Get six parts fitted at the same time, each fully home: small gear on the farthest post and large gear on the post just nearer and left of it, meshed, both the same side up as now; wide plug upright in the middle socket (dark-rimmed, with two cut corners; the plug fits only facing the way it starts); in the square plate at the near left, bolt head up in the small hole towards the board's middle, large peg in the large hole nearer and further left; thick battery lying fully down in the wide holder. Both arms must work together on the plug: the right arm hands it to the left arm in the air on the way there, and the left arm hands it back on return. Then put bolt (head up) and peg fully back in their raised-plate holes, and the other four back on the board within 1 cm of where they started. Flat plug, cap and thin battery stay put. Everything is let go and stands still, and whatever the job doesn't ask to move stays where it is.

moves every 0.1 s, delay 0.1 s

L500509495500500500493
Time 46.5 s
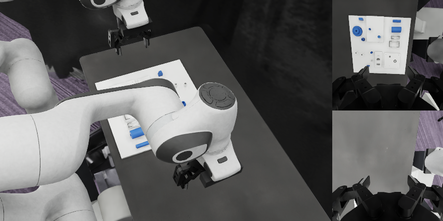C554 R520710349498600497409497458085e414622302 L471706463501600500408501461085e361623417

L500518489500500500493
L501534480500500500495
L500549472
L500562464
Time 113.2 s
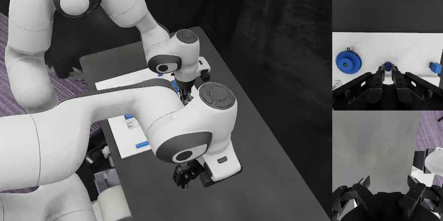C554 R520710349498600497409497458085e414622302 L516774464501600501536500407014e437629447

L496460509500498501490
L496466528500495498490
L497474547501491496490
L496486557500489495490
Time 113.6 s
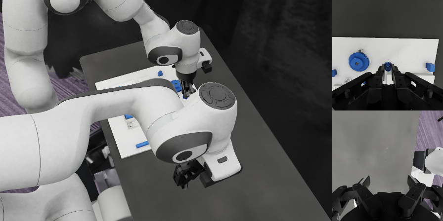C554 R520710349498600497409497458085e414622302 L517766469504600503539502408014e432626445

L498495558500490495490
L501503544499493495490
L504510529499496496490
L506515513498498497490
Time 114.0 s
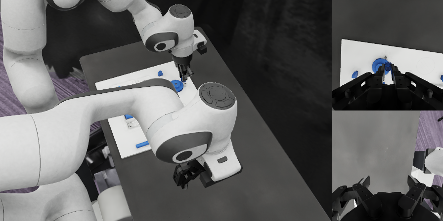C554 R520710349498600497409497458085e414622302 L515763487508599507549502413014e431625449

L506518504498500498490
L506517500497501499490
L505514499
L505509500
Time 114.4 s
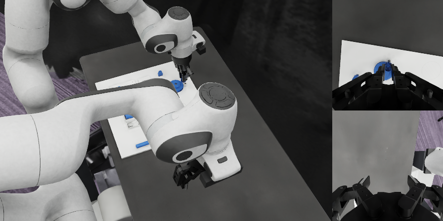C554 R520710349498600497409497458085e414622302 L516767489508599507551502414014e433627451

L505505500
L505502500
L504501500
L503501500
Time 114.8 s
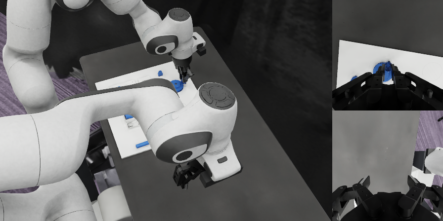C554 R520710349498600497409497458085e414622302 L516769489509599506551501414014e434628451

L502502500
L501502499
hold
hold
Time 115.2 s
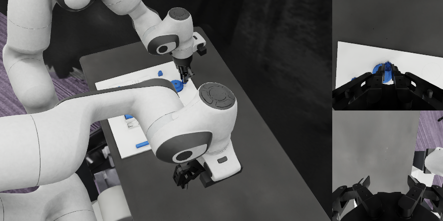C554 R520710349498600497409497458085e414622302 L517769489509599505550499413014e435629452

hold
hold
hold
L500502501
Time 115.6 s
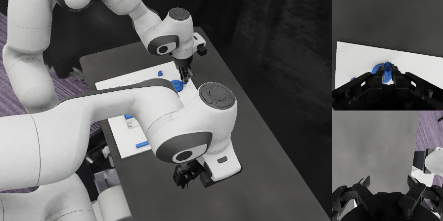C554 R520710349498600497409497458085e414622302 L517769489509599504550499413014e435629452

L501504501
L501506501
L501507500
L501508500
L501508501
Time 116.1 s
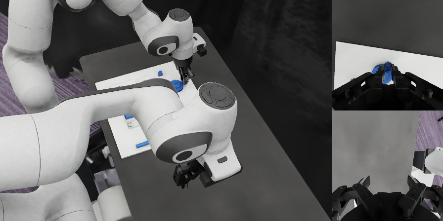C554 R520710349498600497409497458085e414622302 L517770489509599504550499413014e436629452

L501507502
L501505503
L502505501
L503504499
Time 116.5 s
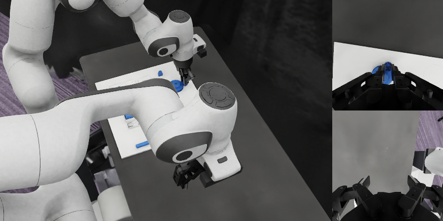C554 R520710349498600497409497458085e414622302 L517772489510599504550499413014e437630453

L502503501
L501502503
L502501501
L503501499
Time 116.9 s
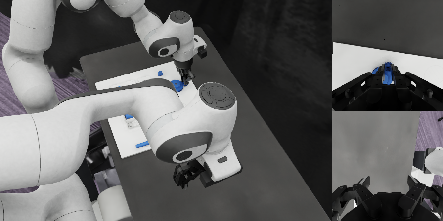C554 R520710349498600497409497458085e414622302 L518773489509599504550499413014e437631453

L502501501
L502501502
L503501502
L503501501
L503500501
L503500501
L503500501
L503500501
L503500501
L503499501
L503499502
L503499502
L501500501
L500502500500500502490
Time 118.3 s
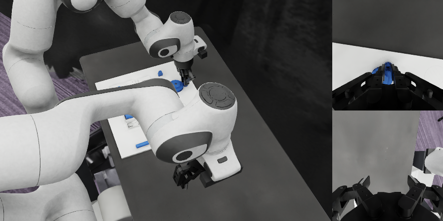C554 R520710349498600497409497458085e414622302 L518774489509600504550499413014e438631454

L500503500499500503490
L500504500498500505490
L499505500498500506490
L499505500498500506490
L498506499498500506490
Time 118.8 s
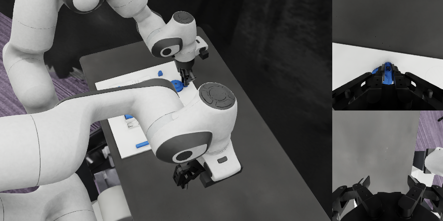C554 R520710349498600497409497458085e414622302 L518775489506600503550500413014e439632454

L498506499498500506490
L497506499498500504490
L497506499499500503490
L498504499
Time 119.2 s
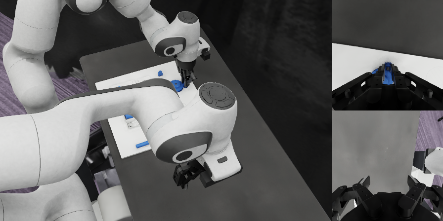C554 R520710349498600497409497458085e414622302 L518776489502600501550500413014e441633454

L499502500
L499502500
L499502500
L499502500
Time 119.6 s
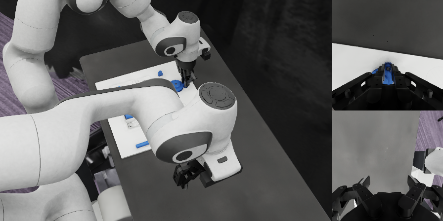C554 R520710349498600497409497458085e414622302 L518776489502600501550500413014e441634455

L499502500
L499502500
L499502500
L499502500
L499502500
R500505509500496499460 L499500500500500501521
R500511518499491498460 L500498500500500500521
R501521534499483496460 L500498500500500500521
